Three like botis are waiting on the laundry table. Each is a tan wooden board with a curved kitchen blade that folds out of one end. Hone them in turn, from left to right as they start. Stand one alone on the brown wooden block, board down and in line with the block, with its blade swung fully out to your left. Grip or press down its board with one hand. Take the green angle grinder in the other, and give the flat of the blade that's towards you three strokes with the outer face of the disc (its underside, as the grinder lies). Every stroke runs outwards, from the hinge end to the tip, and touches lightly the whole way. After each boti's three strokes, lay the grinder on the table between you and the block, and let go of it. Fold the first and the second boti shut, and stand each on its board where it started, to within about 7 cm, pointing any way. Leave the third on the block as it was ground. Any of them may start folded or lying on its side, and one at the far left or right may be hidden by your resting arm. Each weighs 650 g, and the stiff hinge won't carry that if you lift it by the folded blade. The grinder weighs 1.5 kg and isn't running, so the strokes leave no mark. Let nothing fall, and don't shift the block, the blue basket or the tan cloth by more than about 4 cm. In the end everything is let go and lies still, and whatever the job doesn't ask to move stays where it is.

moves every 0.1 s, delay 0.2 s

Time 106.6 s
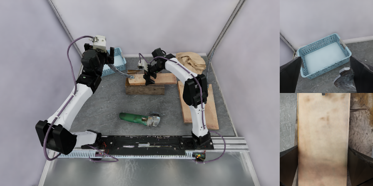C560 R502685385429570501501500600081 L439625392501505600599515499087

R504512500498501496490 L473518495504502481500
R504512500498501496490 L476517495505501483500
R504512500498501496490 L474521495504501482500
R504512500498501496490 L476521495505501481500
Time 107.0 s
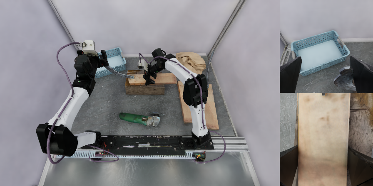C560 R502685385429570501501500600081 L431633392501506600600500499087

R504512500498501496490 L479518495505501484500
R504512500498501496490 L477523495504500483500
R504512500498501496490 L479526496505501482500
R504512500498501496490 L481524497504501484500
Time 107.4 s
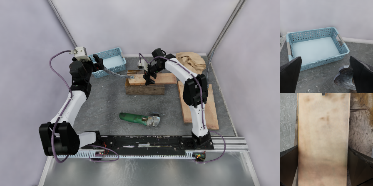C560 R502685385429570501501500600081 L424640392502505600599483499087

R504512500498501496490 L485519498502500489500
R504512500498501496490 L490512498501499495500
R504512500498501496490 L489511498499497498500
R504512500498501496490 L489511497499496499500
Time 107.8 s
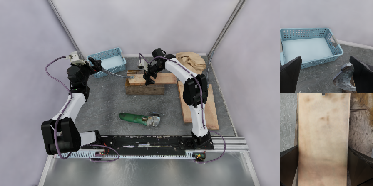C560 R502685385429570501501500600081 L422643392506501600595469495087

R504512500498501496490 L503501490498496503500
R504512500498501496490 L518491483498496507500
R504512500498501496490 L519491475498496507500
R504512500498501496490 L517493471498498507500
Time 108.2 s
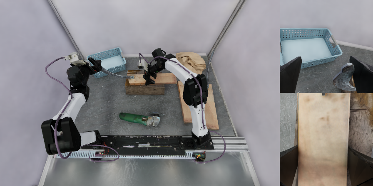C560 R502685385429570501501500600081 L422642391503501600595469497087

R504512500498501496490 L507503473497498505500
R504512500498501496490 L501515479494498504500
R504512500498501496490 L503519484493499503500
R504512500498501496490 L504517486494500503500
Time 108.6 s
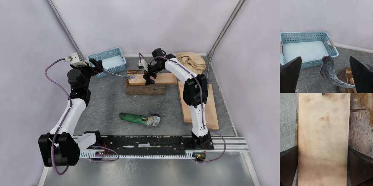C560 R502685385429570501501500600081 L426636383501497600596473498087

R504512500498501496490 L505513486495501503500
R504512500498501496490 L507511486496502503500
R504512500498501496490 L508511486496502502500
R504512500498501496490 L508512488496502502500
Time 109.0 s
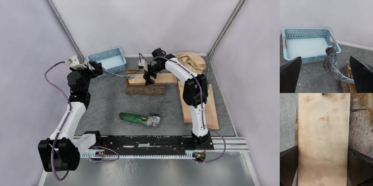C560 R502685385429570501501500600081 L426637380500498600596473499087

R504512500498501496490 L507513491495502502500
R504512500498501496490 L507513494495502502500
R504512500498501496490 L506513495495502502500
R504512500498501496490 L506512496496502502500
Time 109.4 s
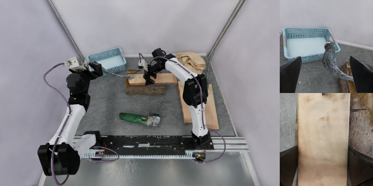C560 R502685385429570501501500600081 L426637378500499600596473500087

R504512500498501496490 L506511496496502502500
R504512500498501496490 L506510496497502502500
R504512500498501496490 L505509497497502502500
R504512500498501496490 L503506498498501502500
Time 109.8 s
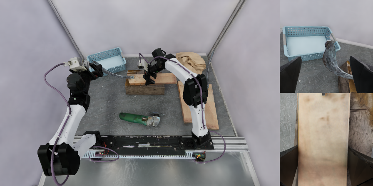C560 R502685385429570501501500600081 L427639377501500600596473499087

R504512500498501496490 L502503499
R504512500498501496490
R504512500498501496490
R504512500498501496490
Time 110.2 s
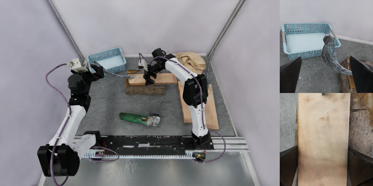C560 R502685385429570501501500600081 L428640377502502600597475499087

R504512500498501496490
R504512500498501496490 L511505492498504506500
R504512500498501496490 L523511484496509511500
R504512500498501496490 L523510484496509511500
R504512500498501496490 L525513482495511514500
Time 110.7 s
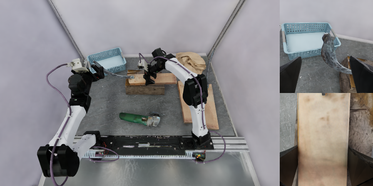C560 R502685385429570501501500600081 L430641375505503600598478496087

R504512500498501496490 L526517481493512517500
R504512500498501496490 L522519485493510514500
R504512500498501496490 L525520482493512515500
R504512500498501496490 L525522481493512517500
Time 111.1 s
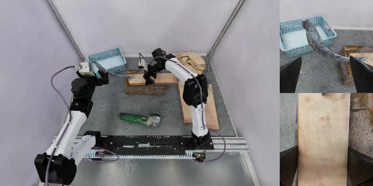C560 R502685385429570501501500600081 L438644369515508599599492485087

R504512500498501496490 L531526477492515520500
R504512500498501496490 L532527475492517522500
R504512500498501496490 L528529474492516523500
R504512500498501496490 L525531474492516524500
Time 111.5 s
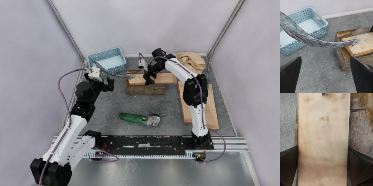C560 R502685385429570501501500600081 L449649361530516594594510468087

R504512500498501496490 L525533472491516524500
R504512500498501496490 L524532472491516524500
R504512500498501496490 L522531471491516524500
R504512500498501496490 L520531470492515524500
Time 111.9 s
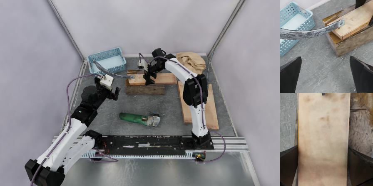C560 R502685385429570501501500600081 L457656353541527587584525452087

R504512500498501496490 L518528469493515523500
R504512500498501496490 L516525469493516523500
R504512500498501496490 L514524470494516522500
R504512500498501496490 L514522471494516522500
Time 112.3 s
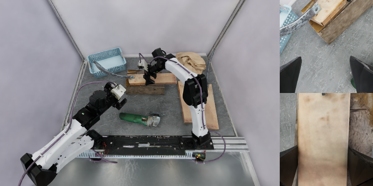C560 R502685385429570501501500600081 L465664342550542576566539435087

R504512500498501496490 L516517472496516520500
R504512500498501496490 L518516474496516519500
R504512500498501496490 L519515477497516519500
R504512500498501496490 L520513480498516518500
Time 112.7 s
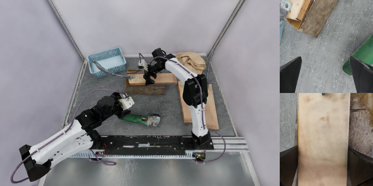C560 R502685385429570501501500600081 L472673330554558561539547421087

R504512500498501496490 L522515481498516518500
R504512500498501496490 L524517482498516518500
R504512500498501496490 L524519484499515516500
R504512500498501496490 L523517487499513514500
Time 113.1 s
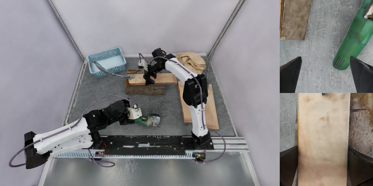C560 R502685385429570501501500600081 L478681322551571548512550414087

R504512500498501496490 L520513491500511511500
R504512500498501496490 L518507495501508507500
R504512500498501496490 L517504497501506505500
R504512500498501496490 L516501499501504503500
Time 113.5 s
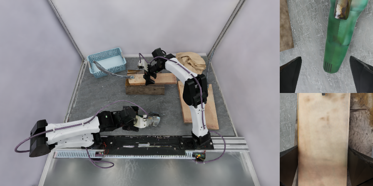C560 R502685385429570501501500600081 L481689317545580541494548413087

R504512500498501496490 L516499500501503501500
R504512500498501496490 L516497501501503499500
R504512500498501496490 L516496501501502499500
R504512500498501496490 L516496501501502499500
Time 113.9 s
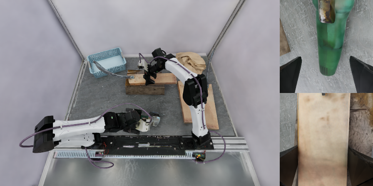C560 R502685385429570501501500600081 L483693315541583538486547413087

R504512500498501496490 L516497500501502500500
R504512500498501496490 L515496501
R504512500498501496490 L514494503
R504512500498501496490 L513492504502500497500
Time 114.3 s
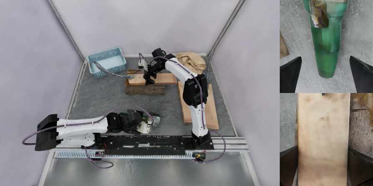C560 R502685385429570501501500600081 L484695314540584536481546413087

R504512500498501496490 L512491505501500497500
R504512500498501496490 L511491505501500497500
R504512500498501496490 L511491505501499497500
R504512500498501496490 L511491504501499496500
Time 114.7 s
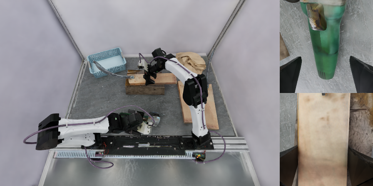C560 R502685385429570501501500600081 L485695314540584536481546414087

R504512500498501496490 L509492504501499497500
R504512500498501496490 L505495503
R504512500498501496490 L502498501
R504512500498501496490
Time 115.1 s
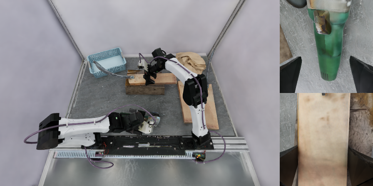C560 R502685385429570501501500600081 L487693315542583537482548414087

R504512500498501496490
R504512500498501496490
R504512500498501496490
R504512500498501496490 L505509502500500500491
R504512500498501496490 L511517504499500500491
R504512500498501496490 L515524505499500500494
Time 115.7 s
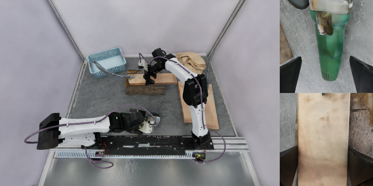C560 R502685385429570501501500600081 L488694315542583537482548414081

R504512500498501496490 L515526505
R504512500498501496490 L511518503
R504512500498501496490 L509516502
R504512500498501496490 L507515502
